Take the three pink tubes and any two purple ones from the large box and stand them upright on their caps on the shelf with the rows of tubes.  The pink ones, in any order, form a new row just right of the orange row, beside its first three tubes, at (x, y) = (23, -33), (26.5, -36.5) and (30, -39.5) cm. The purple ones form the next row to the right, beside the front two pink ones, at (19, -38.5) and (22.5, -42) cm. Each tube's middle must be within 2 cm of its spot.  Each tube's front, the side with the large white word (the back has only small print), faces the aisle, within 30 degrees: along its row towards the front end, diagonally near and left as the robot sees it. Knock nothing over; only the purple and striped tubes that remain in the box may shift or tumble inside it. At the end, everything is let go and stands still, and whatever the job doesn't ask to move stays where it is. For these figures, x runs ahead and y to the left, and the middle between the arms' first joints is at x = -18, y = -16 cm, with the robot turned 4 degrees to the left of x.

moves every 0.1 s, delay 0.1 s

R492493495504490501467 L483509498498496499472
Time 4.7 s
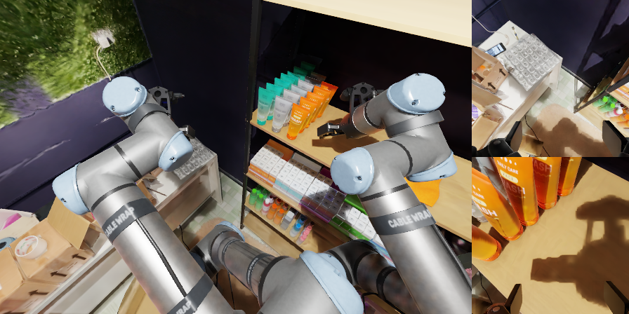C552 R585623366499587550600501501087 L453626366501588548600499499088

R483487490508481502467 L465518496496491498472
R471477483513467504467 L440531493493485496472
R462470477518457506490 L421541490490480495490
R450467475521450508481 L407549488489476494481
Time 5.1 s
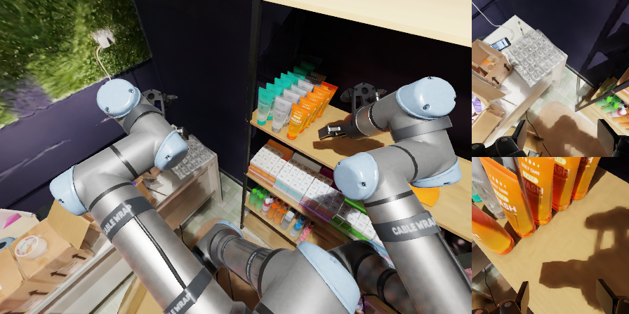C552 R580619363487583554598502519061 L443631365499590544600497507065

R440466475523446510494 L398553487488474494495
R422472480523445513500 L393556486487473493500
R408478486523445515500 L391557485487473493500
R395487492521448517500 L390558485487472493500
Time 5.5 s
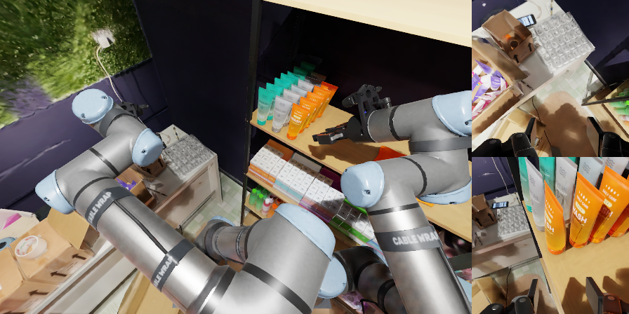C552 R561611358451568554576503565055 L416645363495594533595494532060

R387494497519450518500 L390558484487472493500
R385504504515457516500 L389556485487472493500
R385512509511464514500 L389556485487472493500
R387520515507473511500 L389556485487472493500
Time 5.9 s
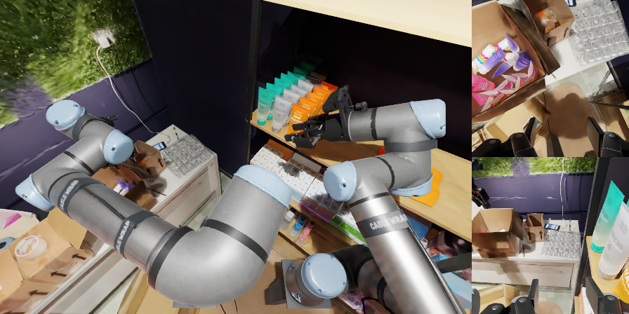C552 R537611359427554541549501587055 L392657360495597522586493551060

R389527519505479508500 L389557485487472493500
R391531522503484506500 L390557485487472494500
R392534524502486505500 L391557485487472494500
R399533524501489504500 L401552487488475494500
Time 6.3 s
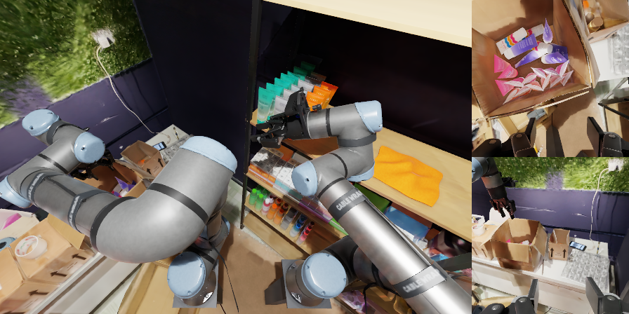C552 R511617365417547529533500594055 L366671357496599510571495570060

R406531523501490504500 L411547488489477495500
R427524518501492503500 L434535491492483496500
R445517513501494503500 L453525494494488497500
R466511508501497502500 L472515496497493498500
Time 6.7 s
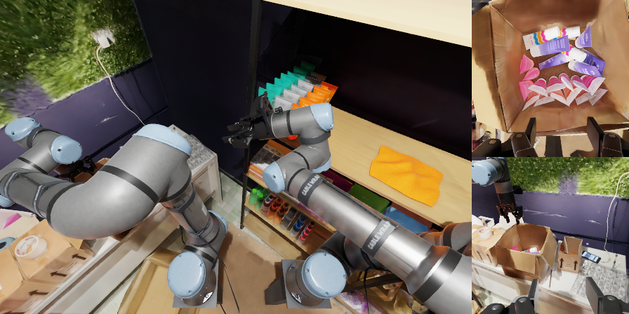C552 R489624370413545523525500597055 L345682354500600501557499582060

R480506505 L484508498498496499500
R490503503 L492504499
R495501501 L496502499
R497500501 L498501499
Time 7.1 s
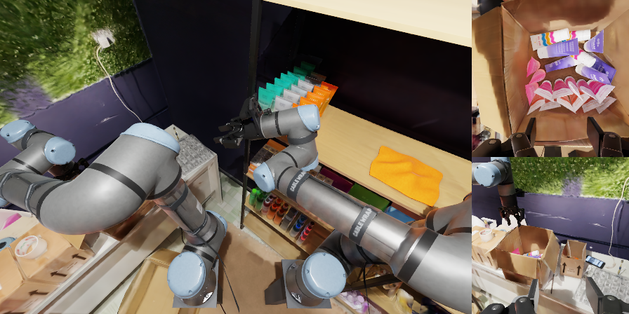C552 R485626371413544522524500597055 L343683354500600500555500584060

hold
hold
hold
hold
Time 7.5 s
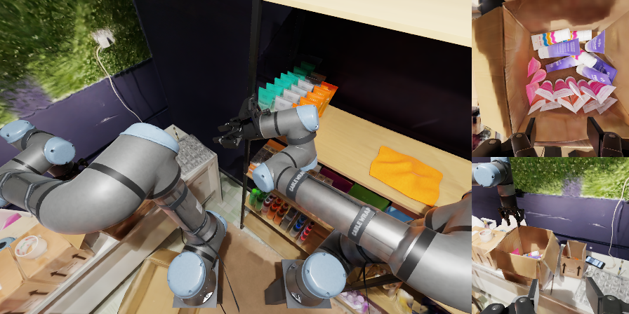C552 R485626371413544522525500597055 L342683354500600500554500584060

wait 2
L498506500500509501466
L496513500499518501466
L492522499498532502466
L491531498498542502490
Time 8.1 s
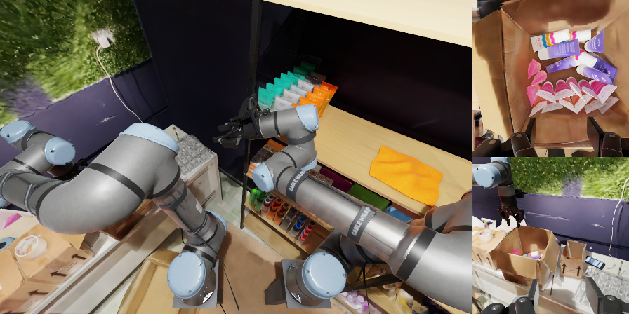C552 R485626371413544522525500597055 L341685354499600500562501579052

L489536498497549502474
L488539498497553502489
L488541498497555502500
L488542498497556502500
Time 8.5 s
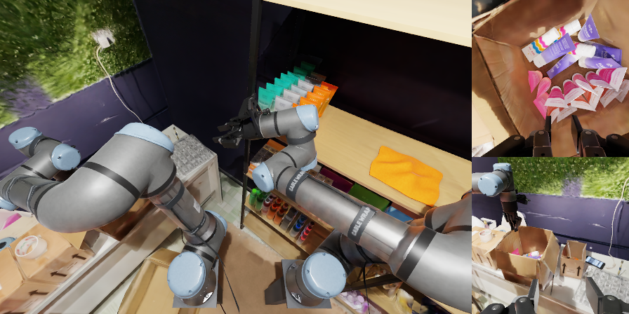C552 R485626371413544522525500597055 L339693353497600498588504547026

L488548497497551502500
L488553495497545502500
L489563492498533501500
L491572490498523501500
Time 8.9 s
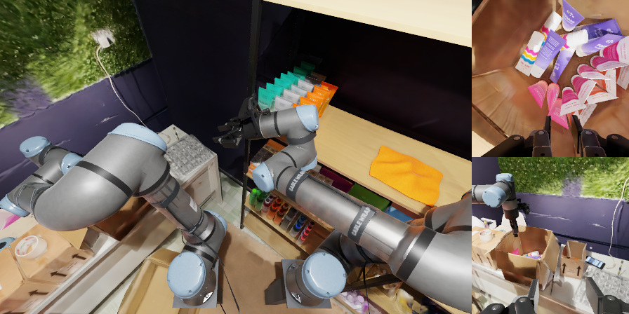C552 R485626371413544522525500597055 L335705353494600498599506508026

L492577488499514500500
L493580487499508500500
L495572488500504500500
L496564489
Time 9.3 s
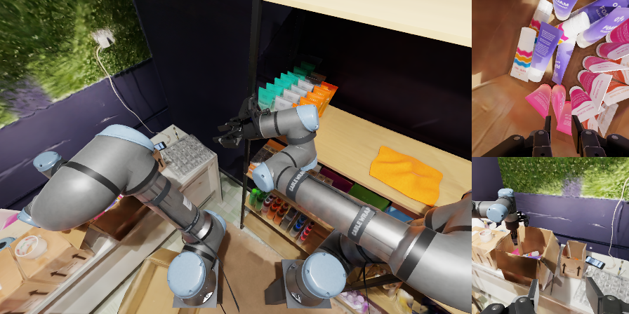C552 R485626371413544522525500597055 L333723350494600497600506497026

L498548492
L499535494
L500522497
L501513498
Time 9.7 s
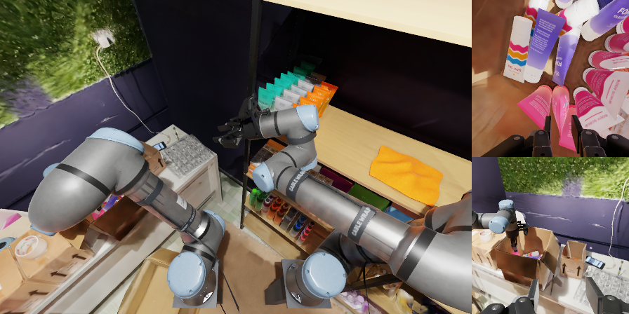C552 R485626371413544522525500597055 L332734348493600498600507496026

L501507499
L501504500
L501502500
L501502500
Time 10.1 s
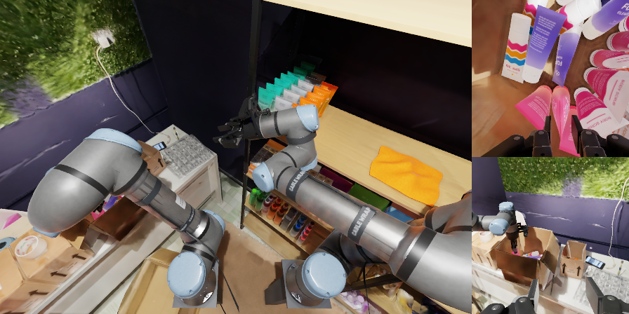C552 R485626371413544522525500597055 L332735348493600498600507496026

hold
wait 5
R500505500 L500504500500498501500
R500509500 L500508500500497502500
R500510500 L499515500500496502500
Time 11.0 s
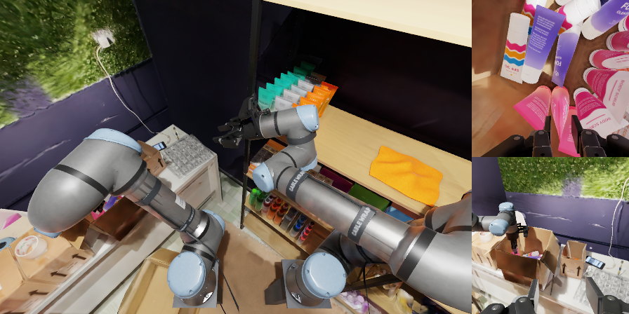C552 R485626371413544522525500597055 L332736348493600498600507496026

R500510500 L499522500500496502500
R500508500 L499523500
R500505500 L499523500
R500503501 L499517500
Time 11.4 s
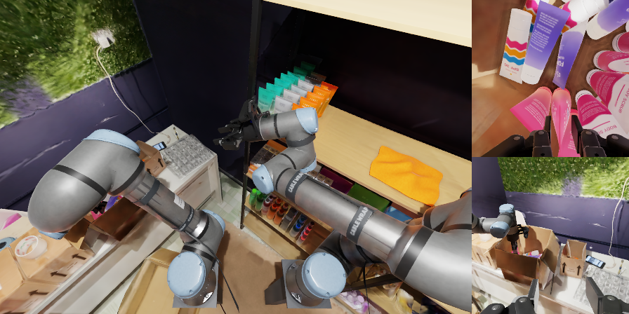C552 R485628371413544522525500597055 L332742348492600498600508500026

L499512500
L499507500500500500474
L500504500500500500474
L500502500500500500474
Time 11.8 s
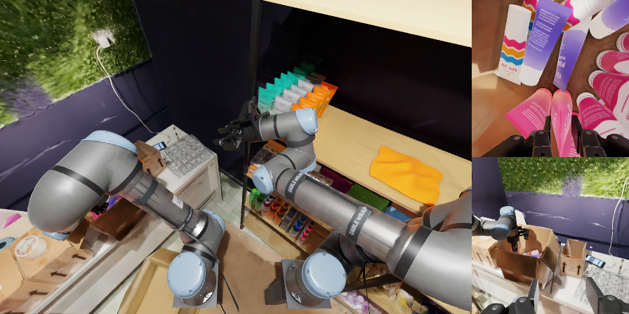C552 R485628371413544522525500597055 L332744348492600498600508500022

hold
L500500500500500500482
L500500500500500500490
L500500500500500500491
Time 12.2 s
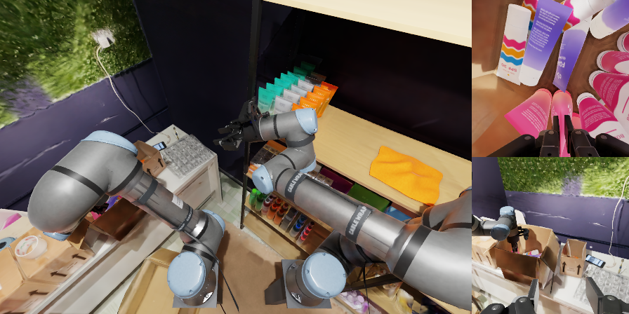C552 R485628371413544522525500597055 L332744348492600498600508500009

L500500500500500500491
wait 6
L501492501
L502484501
L504467503
L504452506
L506435508
L506421510
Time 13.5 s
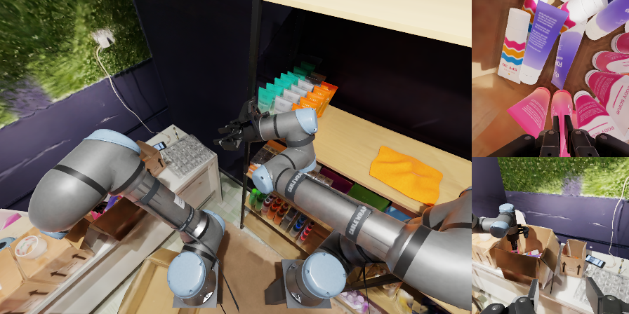C552 R485628371413544522525500597055 L333737348492600498600508500009

L509408511
L511399512
L520394513500503501491
L528391513500506501491
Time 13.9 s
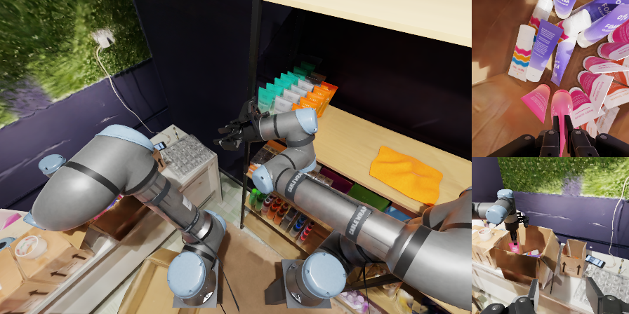C552 R485628371413544522525500597055 L336712351492600498600508499009

L540390514500511501491
L550391514500515501491
L560394515500520500491
L567398515500523500491
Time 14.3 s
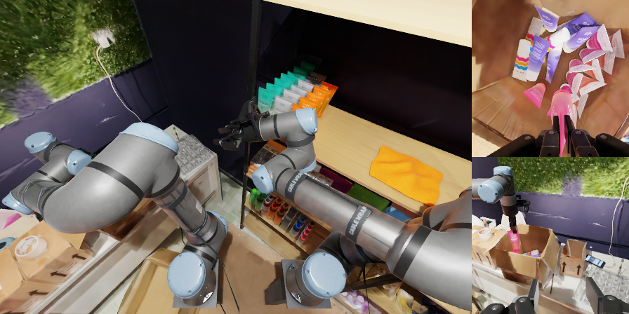C552 R485628371413544522525500597055 L345690354492600498599508490009

L579410516500528500491
L589421517501532501491
L599433518501535501491
L606442518501538501491
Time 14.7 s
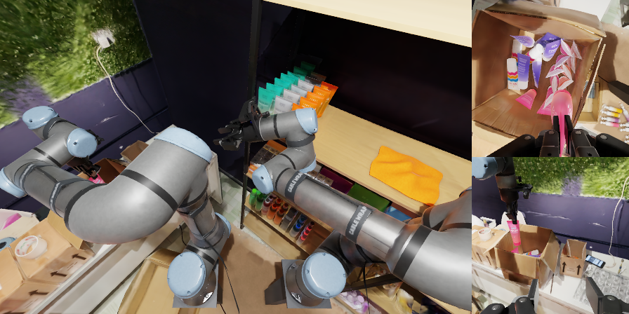C552 R485628371413544522525500597055 L364668358492600500594508467009

L611449518500540500491
L614452518500541500491
L615454518500542500491
L616455517500542500491
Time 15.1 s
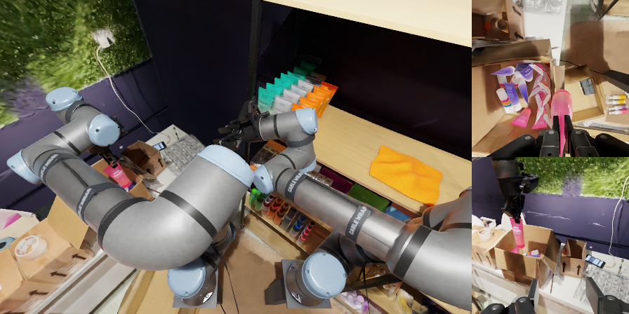C552 R485628371413544522525500597055 L394655363492600504575508434009

L616455517500542500491
L616455517500542500491
L616454517501542500491
L615453517501542501491
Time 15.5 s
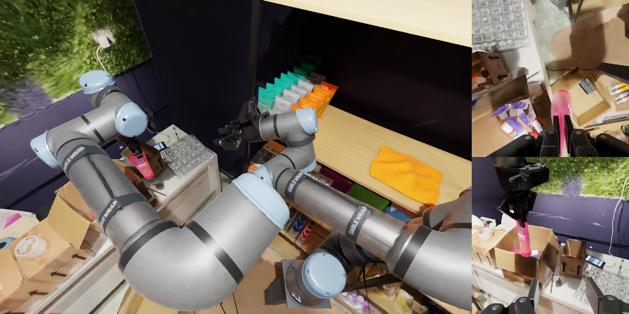C552 R485628371413544522525500597055 L419646367494600505552508415009

L615453517501542501491
L615453517501542501491
L613454516501541500491
L610456516501540500491
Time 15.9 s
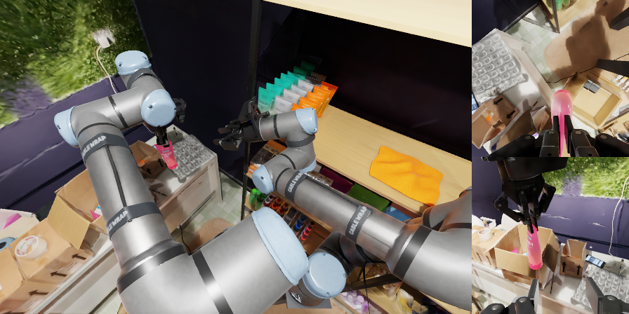C552 R485628371413544522525500597055 L446635371496600508519508402009

L593462513500534500491
L578469511500529500491
L553478507500520500491
L533486504500512500491
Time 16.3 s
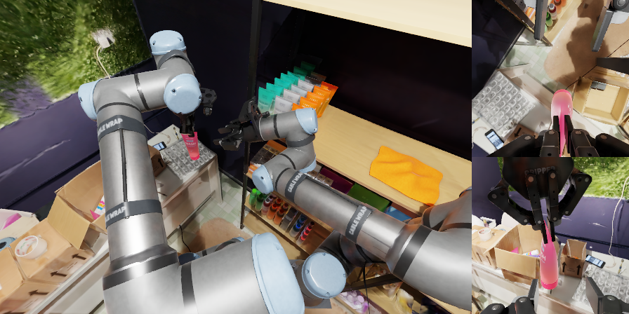C552 R485628371413544522525500597055 L468627374498600508492508401009

L518492502500506500491
L509495501501503500491
L504497500
L502497500
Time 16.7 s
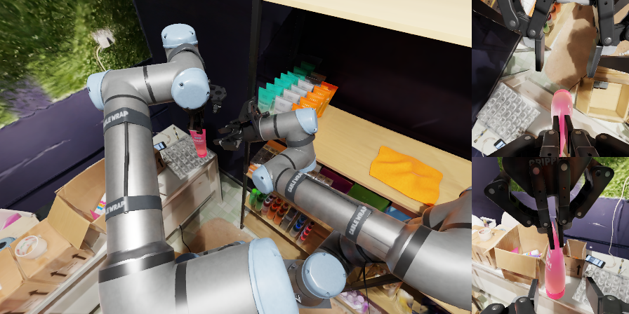C552 R485628371413544522525500597055 L472625375499600508486508401009

L501498500
L500498500
hold
hold
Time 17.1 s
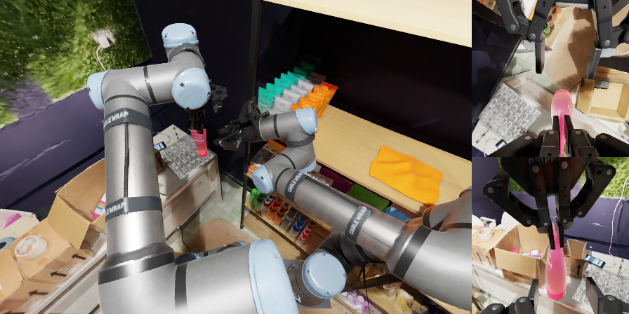C552 R485628371413544522525500597055 L473625375499600509486509401009

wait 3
R488504501501500502500
R477509502501500504500
R463514505502500505500
R454519507502500505500
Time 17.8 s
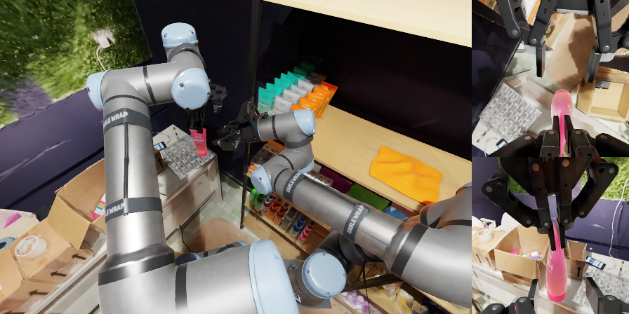C552 R482629372412542523525500597055 L473625375499600509486509401009

R453519508502500504500
R455519508501500503500
R466514506
R475509505
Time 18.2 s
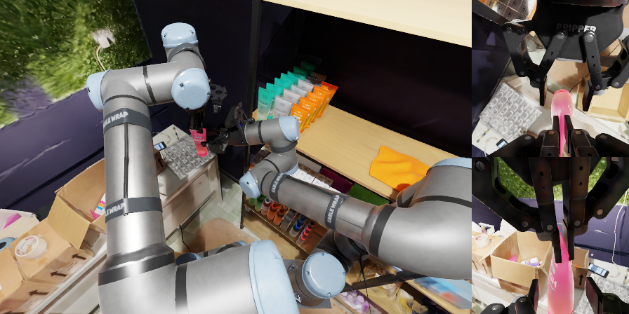C552 R471634374411539523525499597055 L473625375499600509486509401009

R485505503500500501460
R491503502500500500460
R495501502500500500460
R498500501
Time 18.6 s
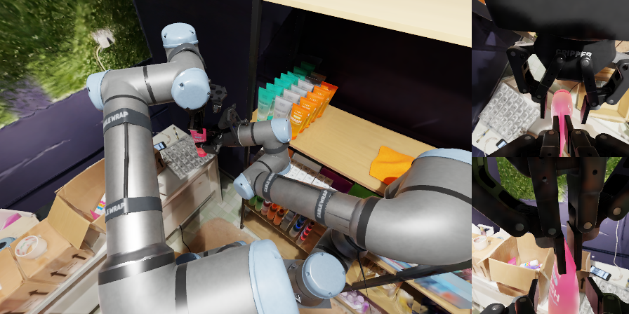C552 R467635374411538523525499597042 L473625375499600509486509401009

R499500501500500500460
R499500500500500500468
R499500500500500500468
R499500500500500500468
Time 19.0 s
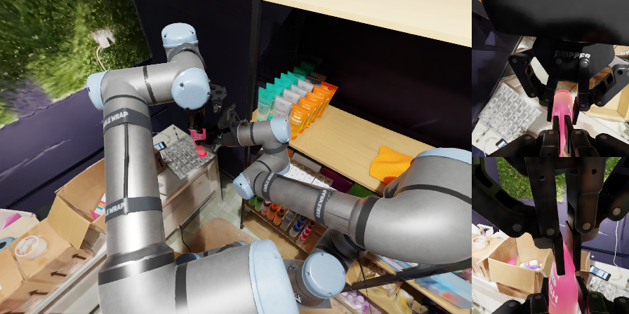C552 R467636375411538523525499597032 L472625375499600509486509401009

hold
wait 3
L501500500500500500519
L501500500500500500519
L501500500500500500519
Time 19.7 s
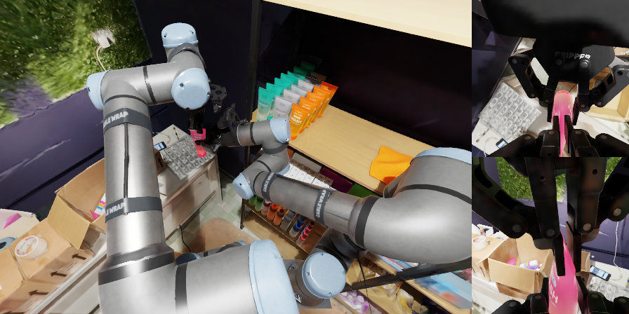C552 R467635375411538523525499597032 L472625375499600509486509401009

L501500500500500500519
L500500500500500500517
hold
hold
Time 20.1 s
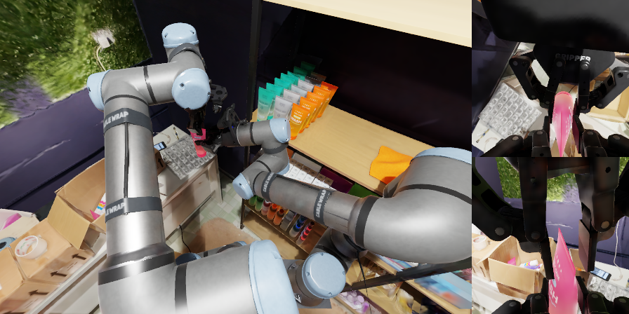C552 R467636375411538523525499597032 L473625375499600509486509401028

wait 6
R513498498 L494494498500499500500
R526496496 L488488496
R546491492499500499490 L470491494501491501500
R562488489 L454497492501485501500
R578480483499502499490 L433513490503475502500
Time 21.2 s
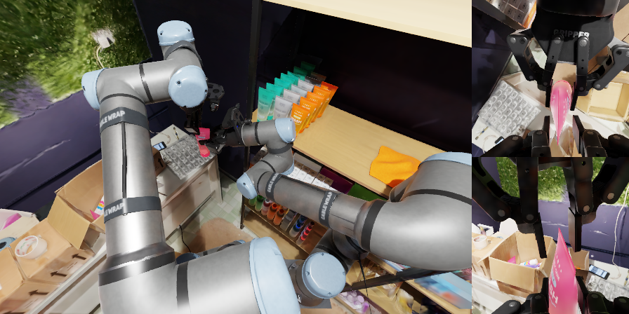C552 R474634374411539523525499597032 L468623374498600509490509401029

R589473478499504499490 L416528489504468503500
R598466473499508500490 L404541488504462504500
R604462470499510500490 L397548488505458504500
R608460467500513500490 L393553487504456505500
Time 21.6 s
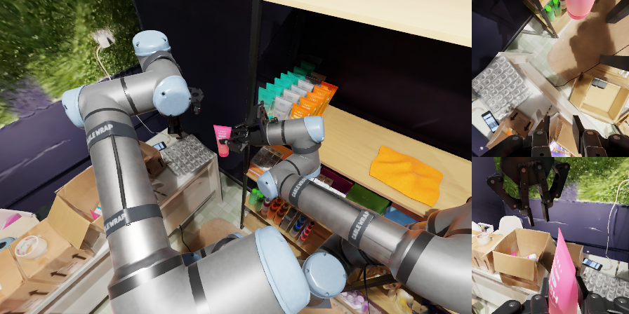C552 R496627369412539527529500596032 L448630372493599511516512402029

R610459466500515500490 L391555487504455505500
R611460466500518500490 L390556486503455505500
R611462467500520500490 L390557486503455506500
R611467473500525500490 L390557486503455506500
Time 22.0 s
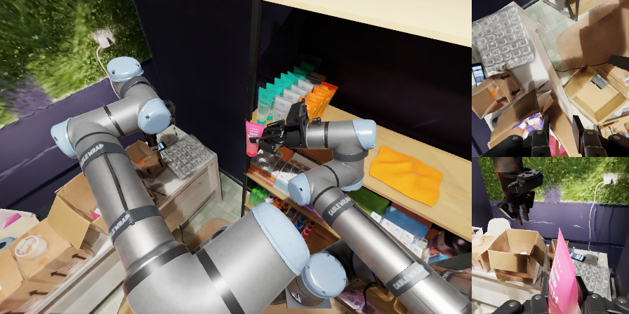C552 R523617361416539538542500591032 L421643370485598510551517415029

R611473479500530500490 L390557486502455506500
R605480495500532500490 L390558486501454506500
R599487509500532500490 L390558486501454506500
R589493527500528500490 L390558486500454507500
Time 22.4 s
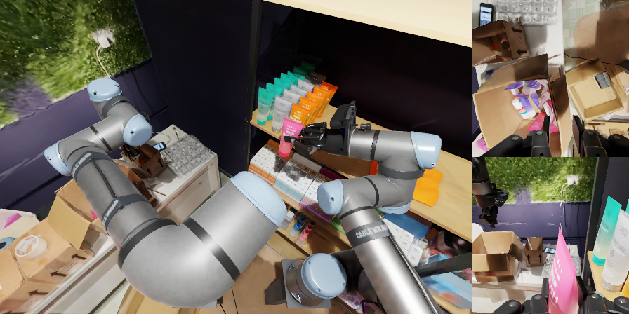C552 R552610358430539560565500576032 L391658367476597503580522444029

R580498542500523500490 L390558486500454507500
R573501553500518500490 L390558486499455507500
R568503560500515500490 L389557487499455507500
R564504563500513500490 L390556487498455506500
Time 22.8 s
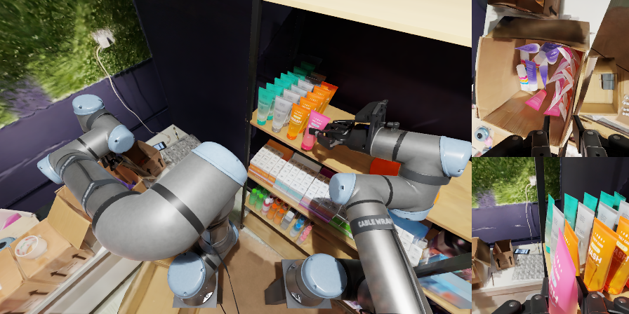C552 R568610367440539570576500565032 L368670364472596494593526473029

R560505564500512500490 L390557487497455506500
R551506558500510500490 L392558487497454506500
R542507553500509500490 L394559487496454506500
R530507542500507500490 L409567488496454506500
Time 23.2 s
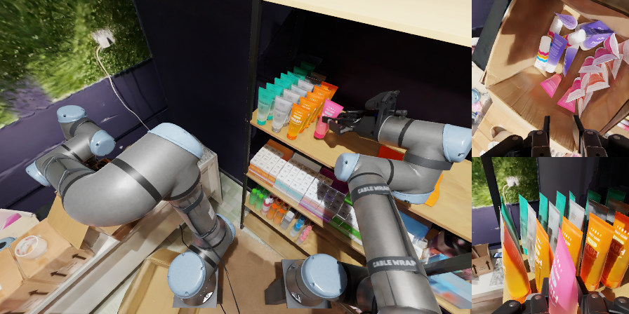C552 R582611382447539575582500557032 L341684362472594481595530509029

R521507532500506500490 L423574489495454505500
R513505521500504500490 L446583489495459504500
R507503513 L464589488496464503500
R504501507 L478591484497474503500
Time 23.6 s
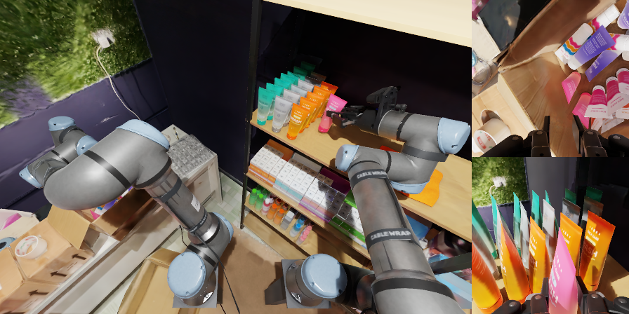C552 R587613389451539578585500553032 L324702359478592468585535541029

R502500504 L486590480498483502500
R501500502 L490584479499490501500
L494579478499495500500
L496565481
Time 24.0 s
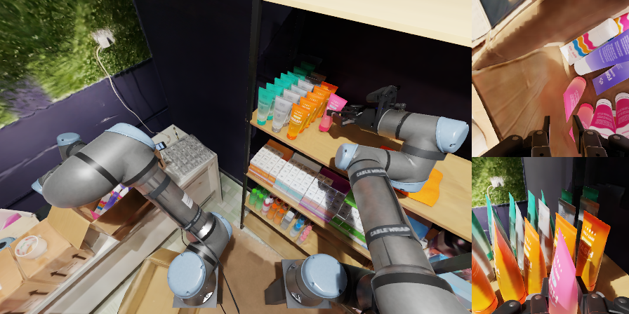C552 R587613390451539578585500553032 L320723355481591464578537552029

L498553484
L499537489
L500524492
L501514496
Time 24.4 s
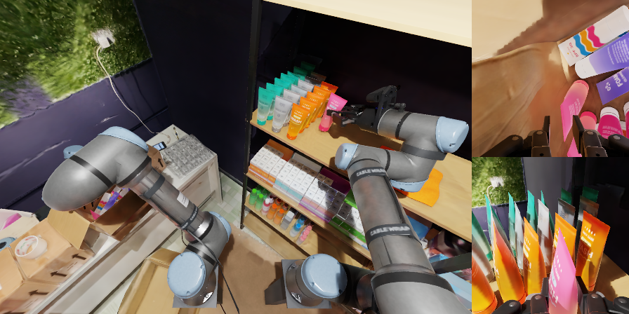C552 R587613390451539578585500553032 L319735351482591463577537552029

L501508497
L501505499
L501503499
L501502500
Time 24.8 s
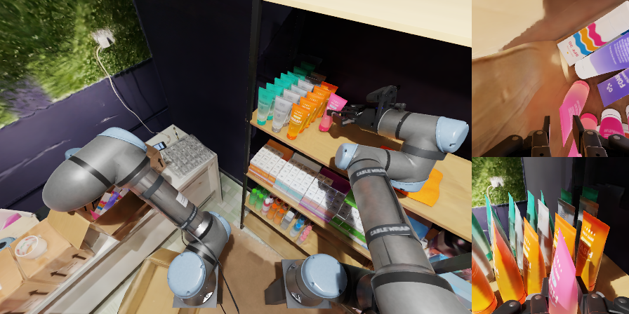C552 R587613390451539578585500553032 L320736351482591463577537552029

hold
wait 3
R500503500 L499504500500500501500
R500505500 L499509499501500502500
R500507500 L499516498
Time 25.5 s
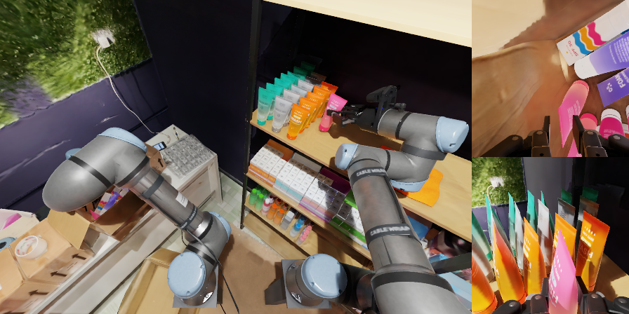C552 R587613390451539578585500553032 L320737350481591463577537552029

R500508500 L499521497
R500507500500500500514 L499521497
R500505499500500500513 L499519496
R503501495500500500513 L502513500503499497486
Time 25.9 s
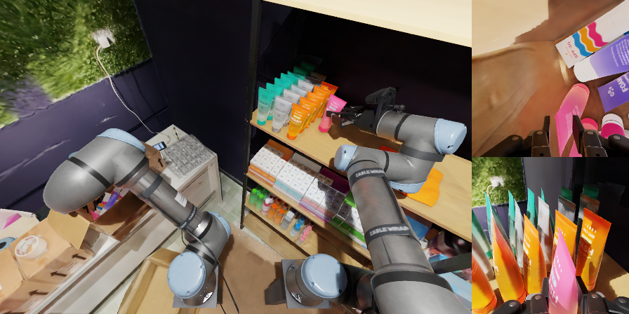C552 R587615390451539578585500553032 L319742350480591464577537552029

R506497490500500500513 L506508502505499494486
R512490477499498500510 L506504503504500494471
R517485465499497500500 L504501503503500495471
R508482450498488499500 L501499502502500498478
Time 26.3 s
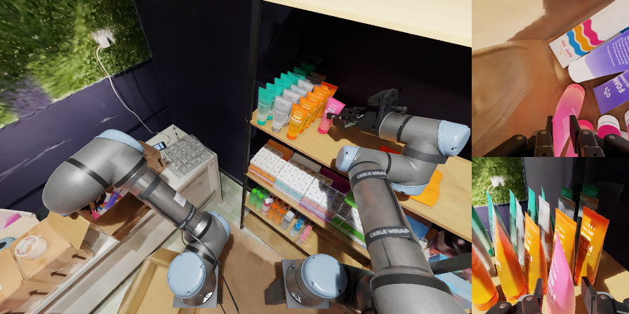C552 R589614386451539578584500554045 L321744350484593466578533554015

R498482438497480498500 L499497502501500499485
R472485432497473497510 L500489502501500500488
R450488430497469497510 L501481502501500500489
R426489433498471498510 L503465503501500500489
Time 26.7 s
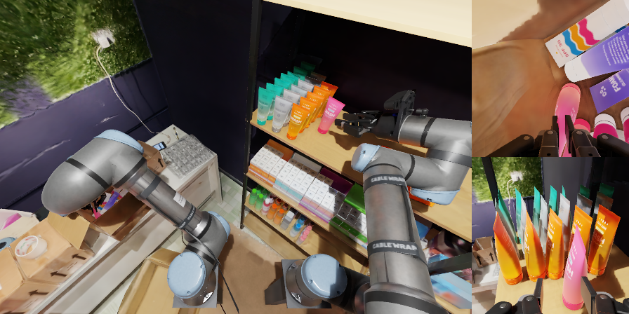C552 R586610372439543567574500567045 L322744350486593467578531554011

R410491437499474499510 L504452504
R399493444500477499500 L507435505
R393497450500480500500 L510421506
R391505468500481500500 L513409507501500499490
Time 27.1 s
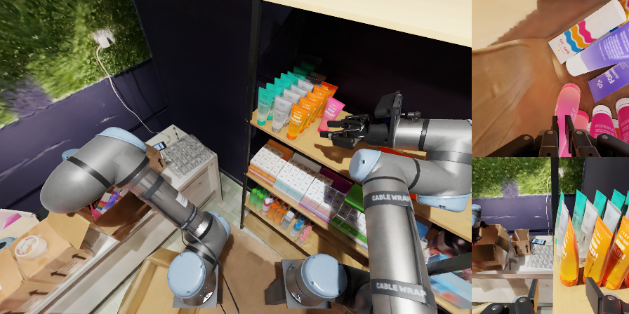C552 R561608357426544550556500583055 L323729351486593467578531554011

R390511484500482500500 L516400508
R390519503500483500500 L525395509502498499490
R390525518500483500500 L533393509502496499490
R391528527500484501500 L544393510502494499490
